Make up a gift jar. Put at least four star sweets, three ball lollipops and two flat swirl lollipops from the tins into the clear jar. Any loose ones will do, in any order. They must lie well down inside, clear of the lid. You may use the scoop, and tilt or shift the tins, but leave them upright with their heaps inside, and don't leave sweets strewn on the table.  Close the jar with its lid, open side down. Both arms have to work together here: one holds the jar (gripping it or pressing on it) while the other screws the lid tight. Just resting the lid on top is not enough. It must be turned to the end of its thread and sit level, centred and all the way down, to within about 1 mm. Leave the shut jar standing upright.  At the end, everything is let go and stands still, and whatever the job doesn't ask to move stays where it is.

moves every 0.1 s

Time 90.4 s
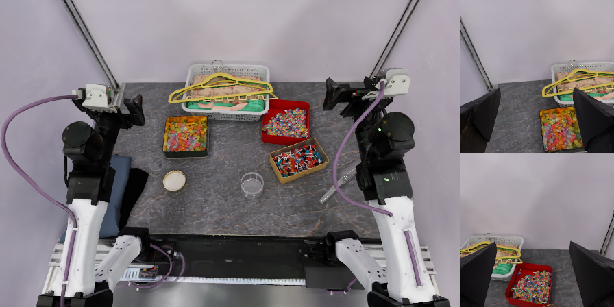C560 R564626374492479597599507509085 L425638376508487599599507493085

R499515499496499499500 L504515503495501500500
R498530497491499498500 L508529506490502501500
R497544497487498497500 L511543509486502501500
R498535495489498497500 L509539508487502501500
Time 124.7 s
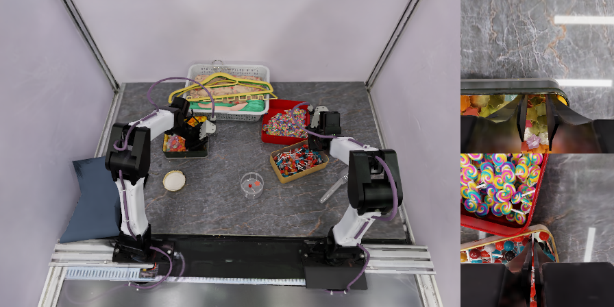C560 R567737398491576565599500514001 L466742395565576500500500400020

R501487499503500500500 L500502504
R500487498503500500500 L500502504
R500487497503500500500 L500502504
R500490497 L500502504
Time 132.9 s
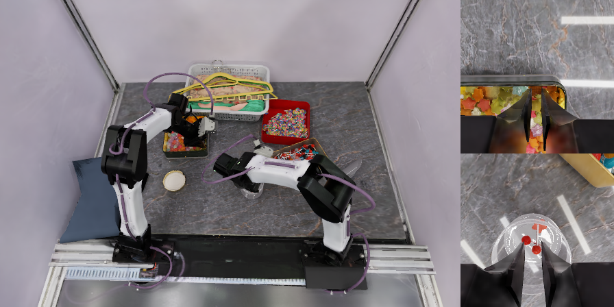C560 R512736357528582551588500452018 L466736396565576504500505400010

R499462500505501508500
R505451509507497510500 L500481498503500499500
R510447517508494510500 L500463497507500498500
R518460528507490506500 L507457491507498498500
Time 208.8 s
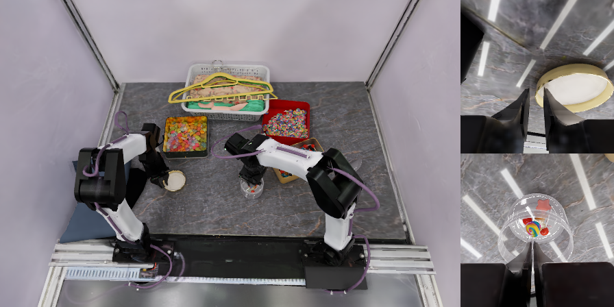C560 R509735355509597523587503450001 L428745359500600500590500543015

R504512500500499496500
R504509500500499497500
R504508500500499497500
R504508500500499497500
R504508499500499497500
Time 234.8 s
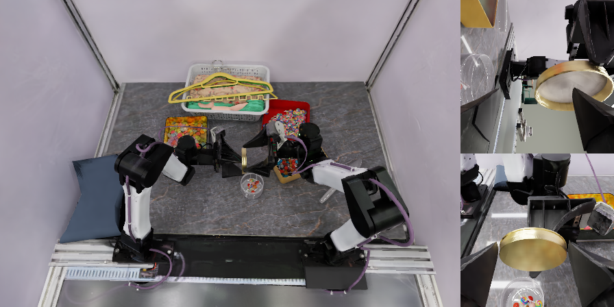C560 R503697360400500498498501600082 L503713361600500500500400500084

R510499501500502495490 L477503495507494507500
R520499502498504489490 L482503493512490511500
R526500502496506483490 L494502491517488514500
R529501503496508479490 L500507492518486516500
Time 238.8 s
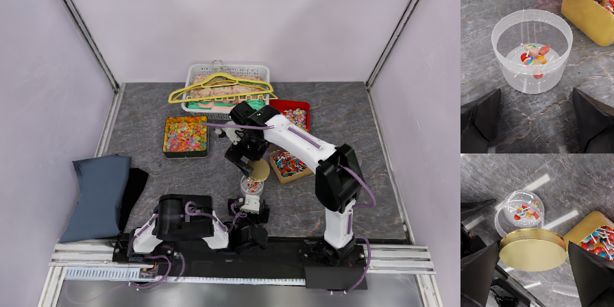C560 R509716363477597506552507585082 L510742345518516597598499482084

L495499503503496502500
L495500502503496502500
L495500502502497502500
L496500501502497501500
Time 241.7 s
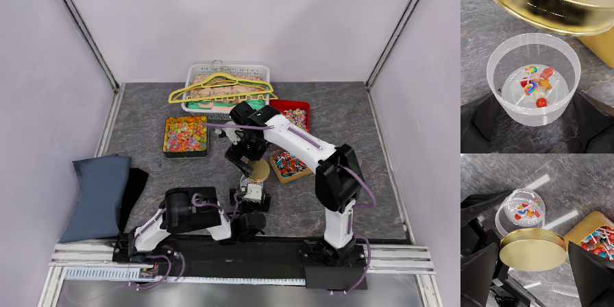C560 R509716363477597506552507585082 L511742354515514598599502485084

hold
L500498500
L500497500
L500497500
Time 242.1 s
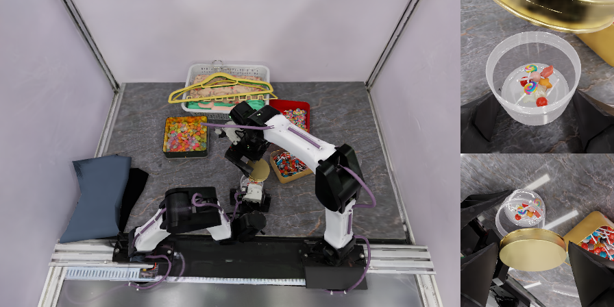C560 R509716363477597506552507585082 L511742354515514598599502484084

L500497500
L500497500
L500497500
L500497500
hold
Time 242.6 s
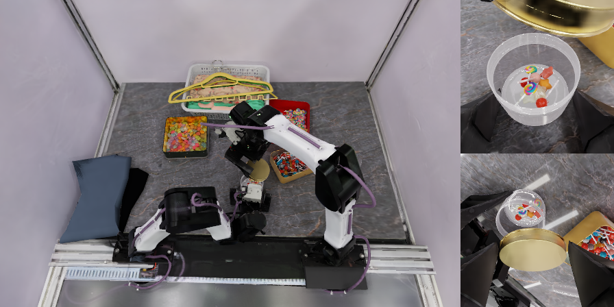C560 R509716363477597506552507585082 L511741354515514598599501484084

hold
hold
hold
R497507498499502495490 L499500500501499500483
R495514495498503491490 L499500500501499500483
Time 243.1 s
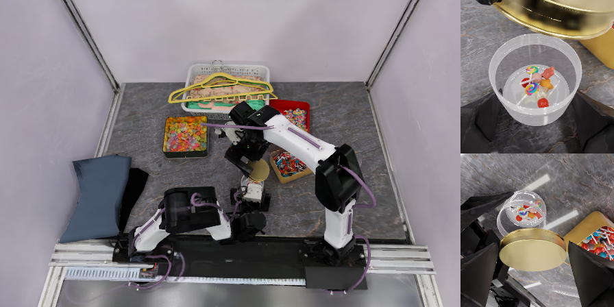C560 R509717363477597506552507585082 L511741354515514598599501484081

R496514495498503491490 L499500500501499500488
R497515497498505489490 L499500500501499500488
R499509500499506490490 L499500500500499500488
R499507501500507490490
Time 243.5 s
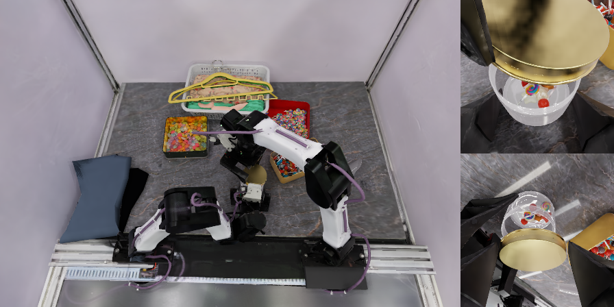C560 R507722360485599502554506584082 L511741354515514598599501485080

R500504501500505492490
R501504500500505492490
R501503501500505492490
R500503502500505492490
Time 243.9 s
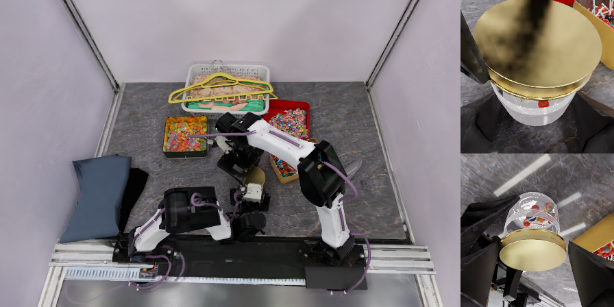C560 R505725359490600501556505583082 L511741355514513598599501485080

R500505500499505491490
R501505500499504491490
R503503500500504492490
R503500501501503494490
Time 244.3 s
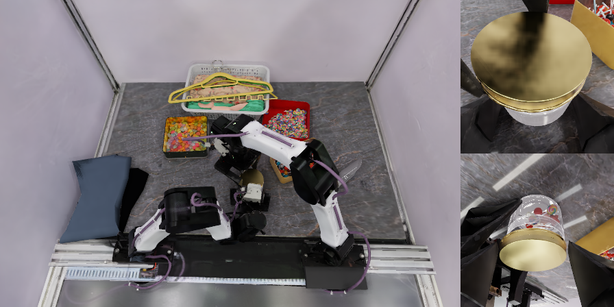C560 R504727358495600499558504582082 L510741355514514598599501486080

R504497502501503495490
R504497503501503496490
R504497504501502496490
R504497504501502497490
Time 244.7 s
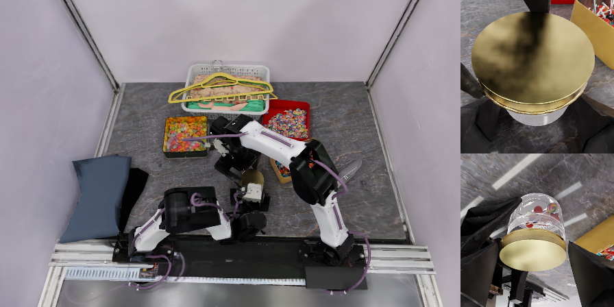C560 R505727358497600499558503581082 L510741355514514598599501486080

R503498503501502497490
R503498502
R502499501
hold
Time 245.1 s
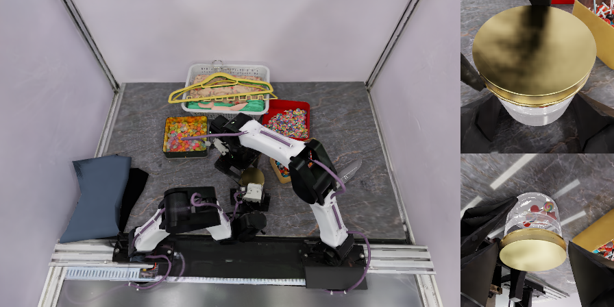C560 R505726359499600500560501580082 L510741355514514598599501486080

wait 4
R499504501
R499508501
R500512501
R500515500
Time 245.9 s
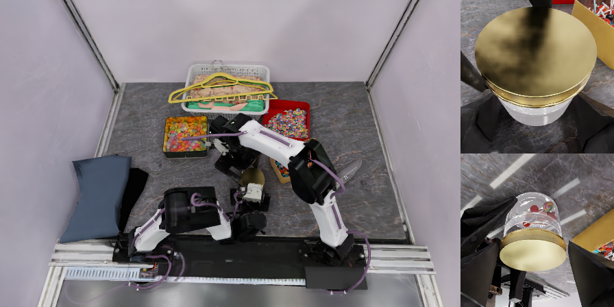C560 R505727359499600500560500580082 L510741355514514598599501486080

R500514500
R501515499
R500515500
R501515499
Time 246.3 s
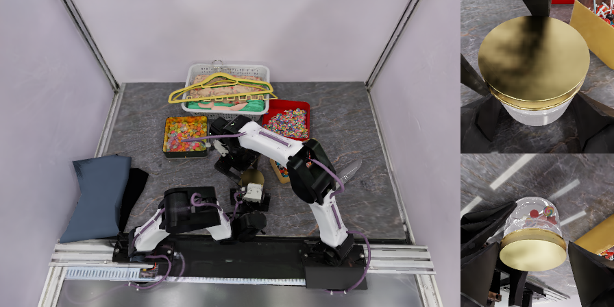C560 R505729359499600500560500580082 L510741355514514598599501486080

R501516499
R501516499
R500515500
R500513500
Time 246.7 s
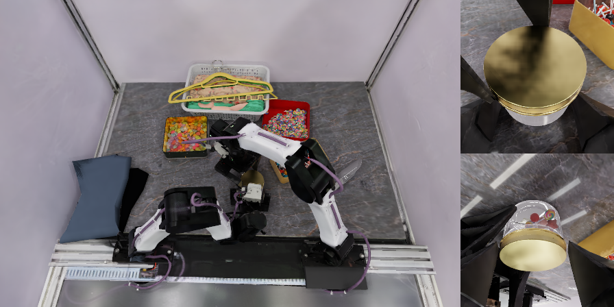C560 R505732359499600500560501580082 L511741355514514598599501486080

R500510500
R500510500
R501509500
R500509500
R500509500
R500509500
R500509500
R500509500
R500509500
R500509500
R500509500
R500509500
R502509501500508500490
R503509503500516500490
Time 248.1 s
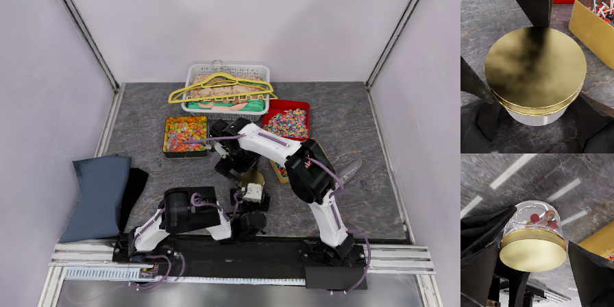C560 R505732359499600500561500579082 L511741355514514598599501486080

R503509503500524500490
R504509504500530501490
R505509503499532500490
R505507503499531500490
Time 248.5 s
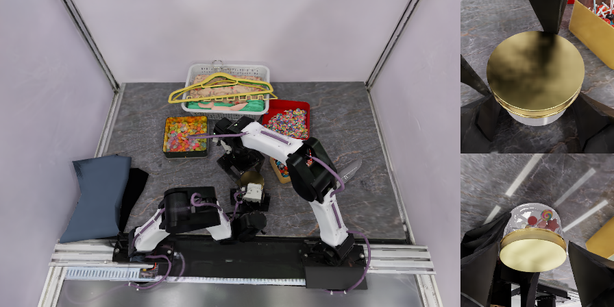C560 R506733360499600500578500562082 L511741355514514598599501486080

R505504502499531500490
R505504502499532500490
R506504501499533501490
R506504501500533501490
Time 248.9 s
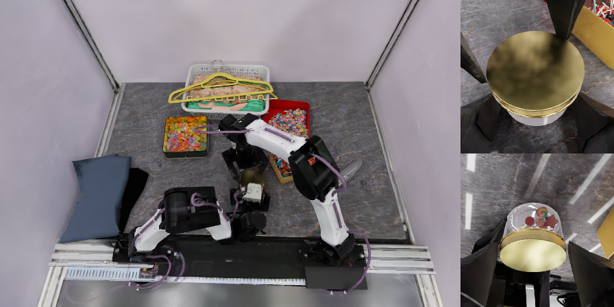C560 R507733361499600500592500538082 L511741355514514598599501486080

R504504500500525501490
R502504499500516500490
R501504498499509500490
R500504498499506500490
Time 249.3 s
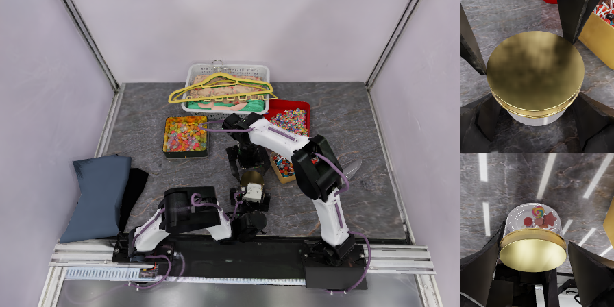C560 R508733361499600501597500525082 L511741355514514598599501486080

R500504498500504500490
R500504498500504500490
R500504498500503500490
R500504499499503500490
R500504499499503500490
R500504499500503500490
R500504498500503500490
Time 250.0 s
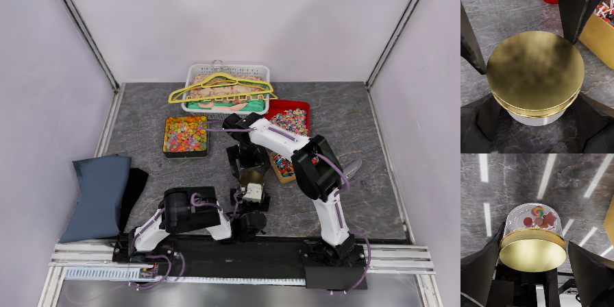C560 R508733361500600501597500524082 L511741355514514598599501486080

R500504498
R500504499
R500504499
R500504499
R501504499499509501490
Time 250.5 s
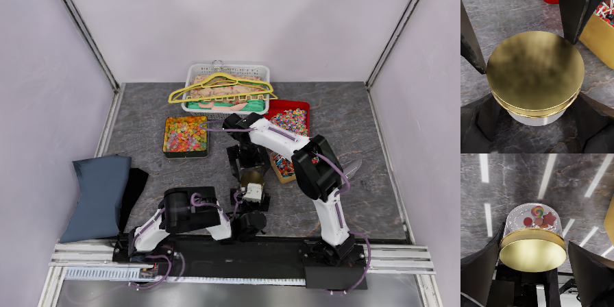C560 R508733361500600501597500523082 L511741355514514598599501486080

R503505499499517501490
R504505499499524501490
R505505499499527501490
R505505498499528500490
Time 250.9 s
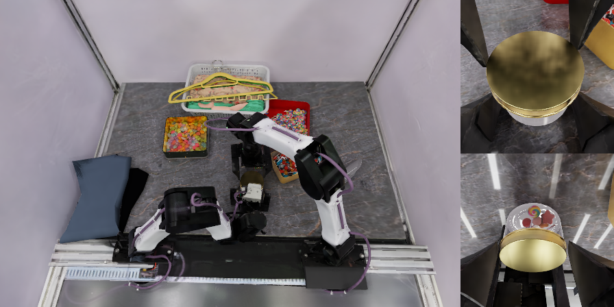C560 R510733362499600501600501504082 L511741355514514598599501486080

R505505498499528500490
R505505497499529500490
R505505497499529500490
R504505496499529500490
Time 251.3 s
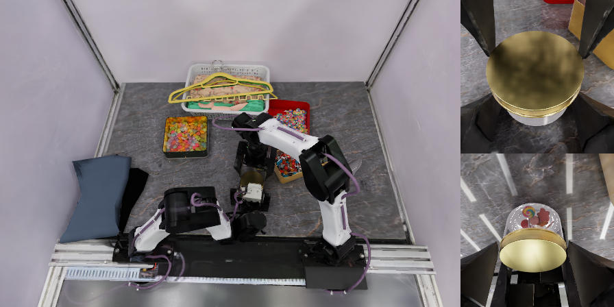C560 R511733361499600502598501478082 L511741355514514598599501486080

R504505496499529500490
R504505495498529500490
R504505496499529500490
R504505495498529500490
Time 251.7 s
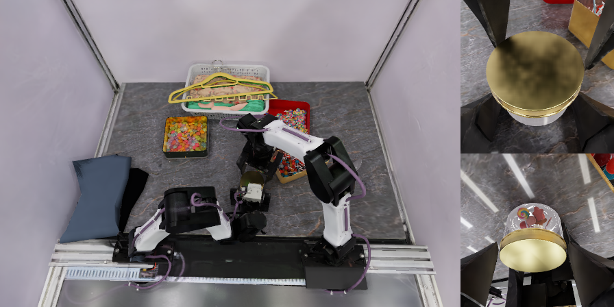C560 R513733361500600502589501454082 L511741355514514598599501485080

R503505495499529501490
R503505495499529501490
R503505494499529501490
R502505496498521500490
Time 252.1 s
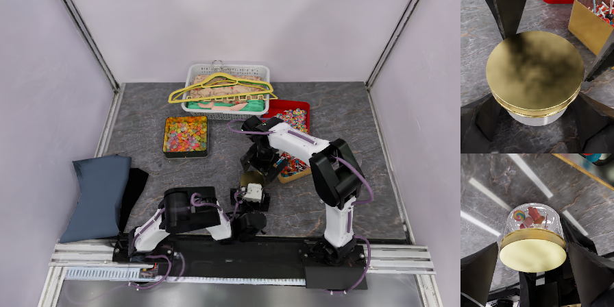C560 R514733360499600502574502433082 L511741355514514598599501485080

R501505497498514500490
R500505498498508500490
R499505498499506500490
R499505498499504500490
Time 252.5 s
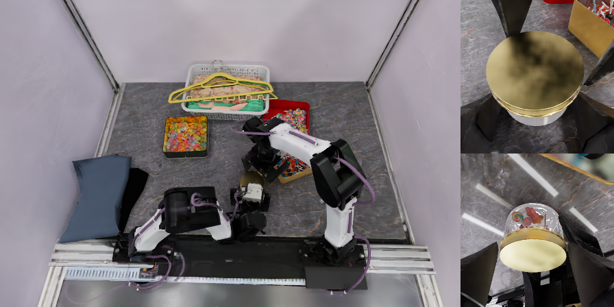C560 R514733360500600501569501428082 L511741355514514598599501485080

R499505498499504500490
R499505499499503500490
R499505499
R499505499
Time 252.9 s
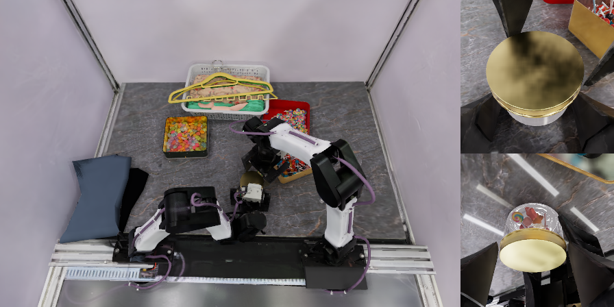C560 R514733360500600501568501427082 L511741355514514598599501485080

R499505499
R499505499
R499504499
R499505499
R500504498499510501505
R501504496499517501500
R502503495499524501500
R502503494499527501500
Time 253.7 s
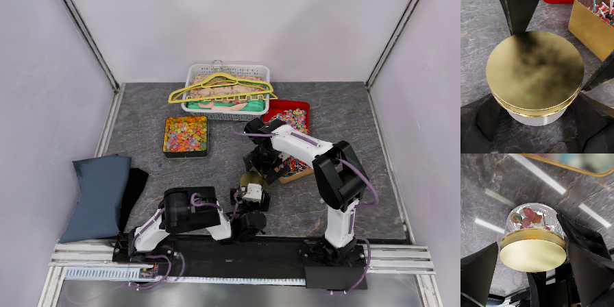C560 R515733359500600501558501419082 L511741355514514598599501485080

R502503494499528500500
R501503494499529500500
R500503495499522500500
R499503497499515500500
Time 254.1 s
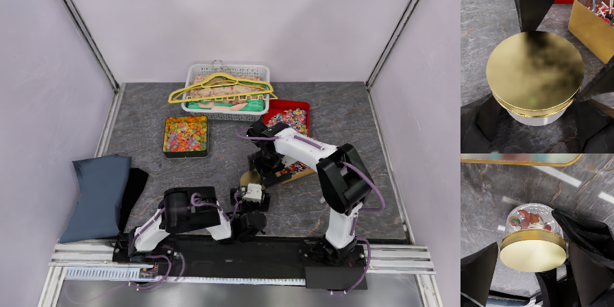C560 R516733358500600501541501409082 L511741355514514598599501485080

R499503498499510500500
R498502498499508500500
R498502498499507501500
R498502498500506501500
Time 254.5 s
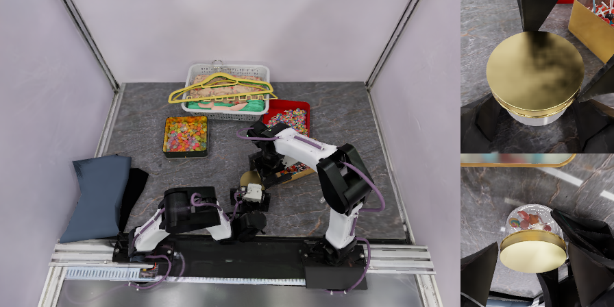C560 R516733358500600501538501408081 L511741355514514598599501485080

R497502498500506501500
R497502498500506501500
R497502498499506501500
R497502498499506501500
R497502498499506501500
R497502498499506501500
R497502498499506501500
R500502499499505501514
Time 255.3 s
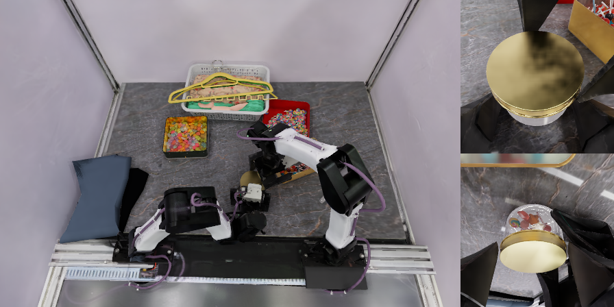C560 R516733358500600501538501407082 L511741355514514598599501485080

R504502500499505501500
R507499501499505501500
R510494502
R511487502
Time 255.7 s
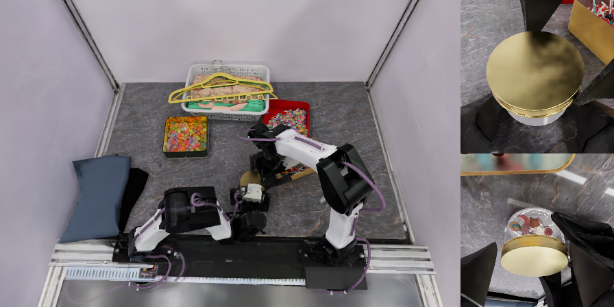C560 R517734358500600501534501406084 L511741355514514598599501485080

R511482501
R508476500
R506470500
R503471500
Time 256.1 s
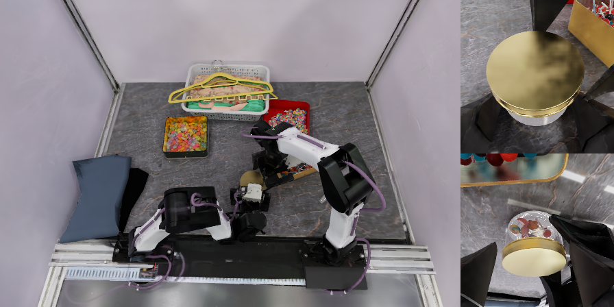C560 R518733359500600499532499405085 L511741355514514598599501485080

R502473501502498501500
R502478502502490501500
R501480504501482500500
R499481507502475501500
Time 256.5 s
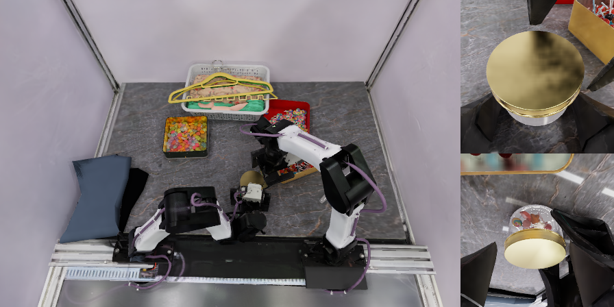C560 R517730360499600501539501408085 L511741355514514598599501485080

R499484508501471500500
R501491505499469499500
R502494504499468498500
R501493504499467498500
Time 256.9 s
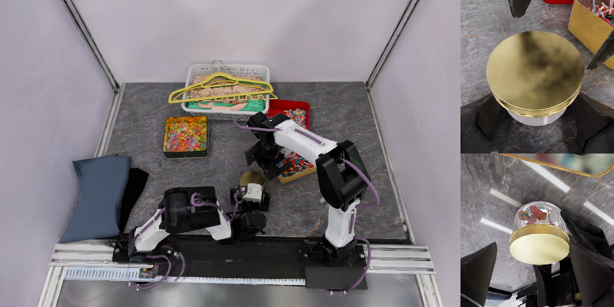C560 R516729362498600502561502421085 L511741355514514598599501485080

R500491504499467498500
R499490504499467499500
R498491503500467499500
R498491501499466498500
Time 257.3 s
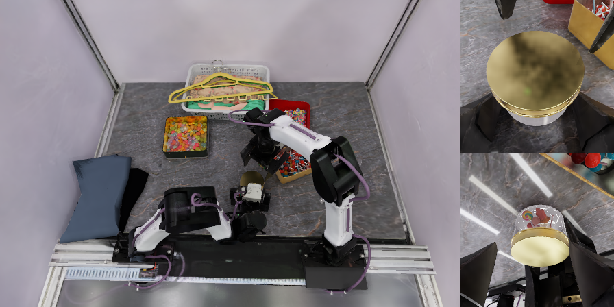C560 R514729365498600502579502439085 L511741355514514598599501485080

R497491501499466498500
R498491499499474499500
R500492496499482499500
R503491495499489499500
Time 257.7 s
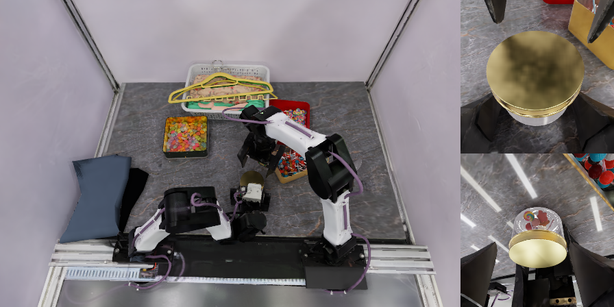C560 R514729366498600501590502456085 L511741355514514598599501485080

R502491496500492499500
R501491497500494499500
R501491497500494499500
R501491498500496499500
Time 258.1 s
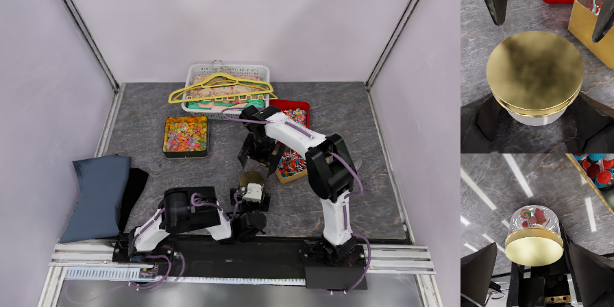C560 R514729365499600500592501460085 L511741355514514598599501485080

R500492499501497500500
R501495500
R501497500
R500497501
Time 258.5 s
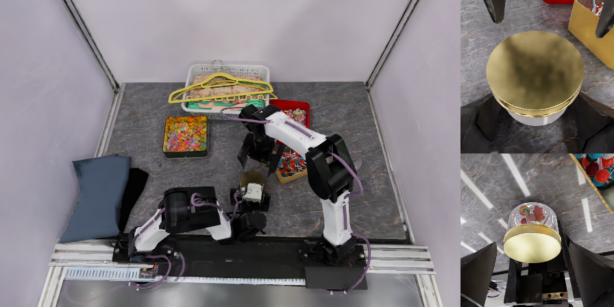C560 R514728364499600500592500462085 L511741355514514598599501485080

R500497501
R500498501
R499498501
R499498501
R499498501
R499498501
R500498500
hold
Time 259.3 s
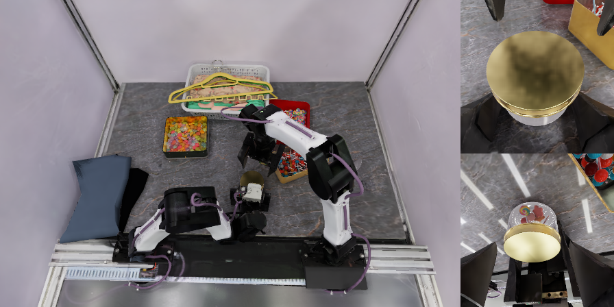C560 R514727365499600501593501462085 L511741355514514598599501485080

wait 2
R500502499
R500502499
R499506499
R499511498
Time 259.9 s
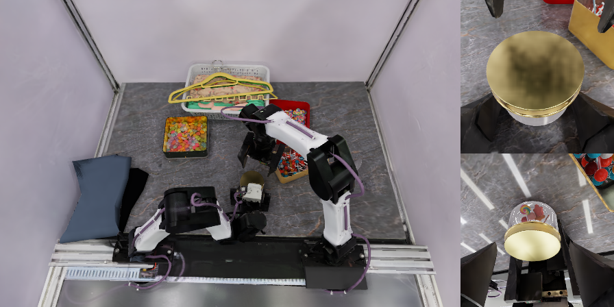C560 R514727365499600501593501462085 L511741355514514598599501485080

R498515498
R497518497
R496518498
R496518499
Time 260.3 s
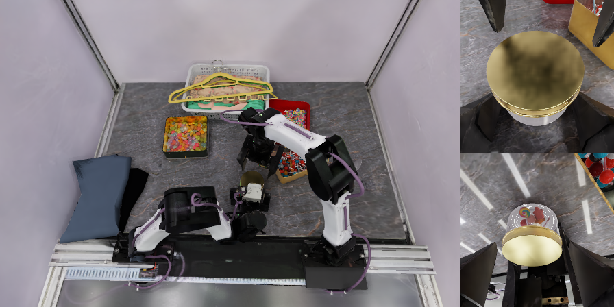C560 R514730364499600501593501463085 L511741355514514598599501485080

R497517500
R498514500
R498511500
R498510497
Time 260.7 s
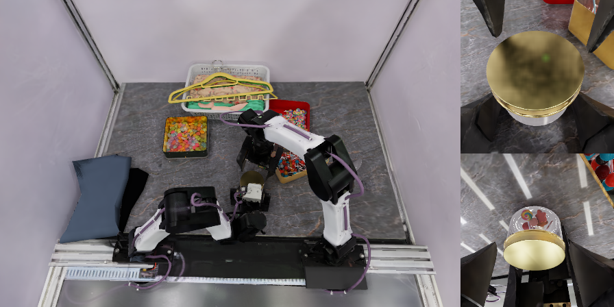C560 R513731364498600502593503463085 L511741355514514598599501485080

R498510494
R498510492498501498500
R498509490
R499507493
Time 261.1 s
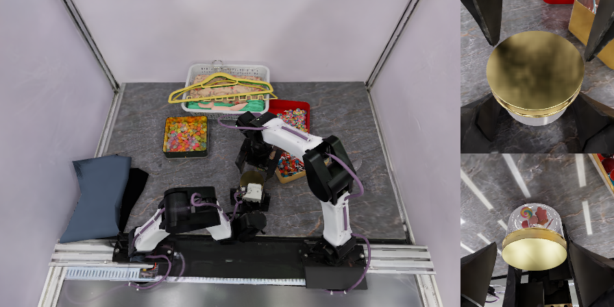C560 R512732362499600501593501463085 L511741355514514598599501486080

R500506496
R500504499
R500503500
R500503500
R500503500
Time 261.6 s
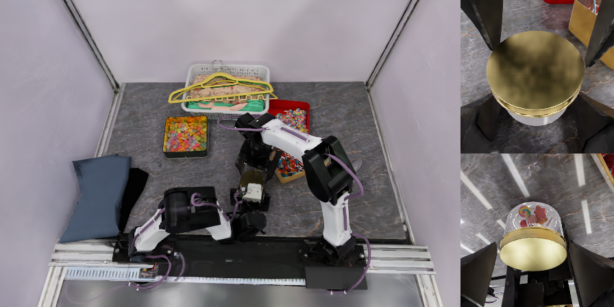C560 R512733361500600501593501463085 L511741355514514598599501486080

R500503500
R500503500
R500503500
R500503500
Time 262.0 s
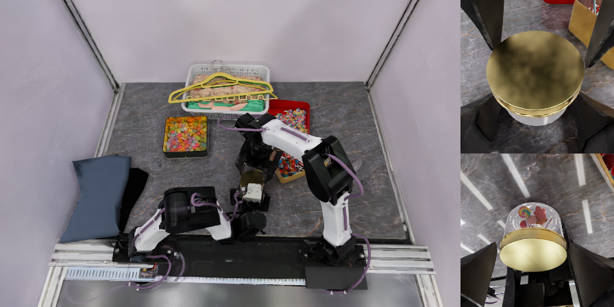C560 R512733361500600501593501462085 L511741355514514598599501486080

R500502500
hold
hold
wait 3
R500501500499500500485
